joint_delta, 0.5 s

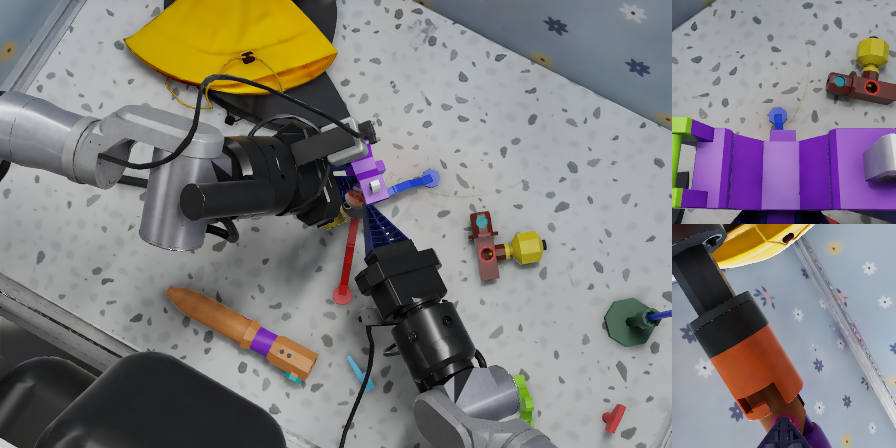R joints -58 -60 98 -103 92 38 -85, 413 -25 190, 56 80 -21, -64 58 49, 0. L joints -66 55 -51 -124 51 67 48, 430 4 274, 52 -47 -71, -68 -73 -1, 14. Camera 191 -101 1317, 16 9 -98, 48 -87 0

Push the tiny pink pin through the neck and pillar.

R491520491516486491493500 L500500500500501500500486
